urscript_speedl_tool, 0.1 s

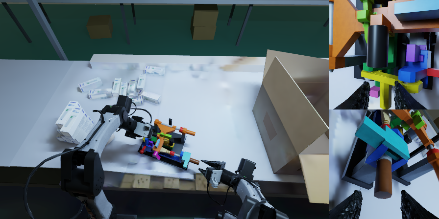R 171 778 285, -77 32 55, 26 -64 72, 41. L -103 721 431, 50 85 16, -31 35 -88, 27. Camera 872, -1 78 62, 100 1 0

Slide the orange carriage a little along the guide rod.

speedl(in_tool([0.000, 0.000, 0.000, 0.00, 0.00, 0.00]), a=5) # right
rq_move(142) # right
speedl(in_tool([0.000, 0.000, 0.000, 0.00, 0.00, 0.00]), a=5) # left
rq_move(181) # left
